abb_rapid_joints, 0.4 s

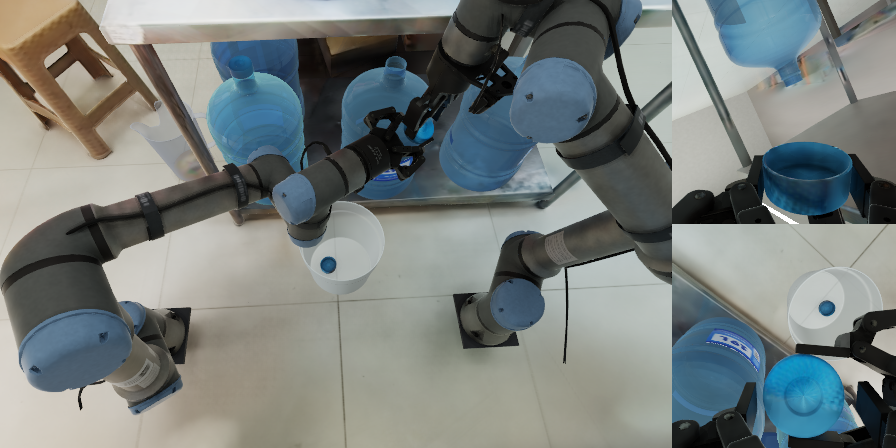R joints -29 -78 -69 -116 93 -160, 284 -216 651, 2 14 -99, -65 76 9, 68. L joints -149 -103 -94 9 94 202, 288 -214 637, 57 -81 -13, 78 49 39, 57. Camera -167 -26 1181, 43 -2 -90, -5 -100 0
T_ROB_R: MoveAbsJ [-28.8,-77.7,-68.9,-116.1,92.8,-159.8], vmax, fine, tool0;
T_ROB_R: g_MoveTo 68.4;
T_ROB_L: MoveAbsJ [-149.1,-102.9,-93.9,8.8,94.3,201.8], vmax, fine, tool0;
T_ROB_L: g_MoveTo 56.9;

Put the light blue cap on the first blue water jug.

T_ROB_R: MoveAbsJ [-29.0,-79.6,-63.2,-120.0,92.8,-160.0], vmax, fine, tool0;
T_ROB_R: g_MoveTo 67.6;
T_ROB_L: MoveAbsJ [-149.1,-102.7,-93.2,8.1,94.3,201.8], vmax, fine, tool0;
T_ROB_L: g_MoveTo 40.0;
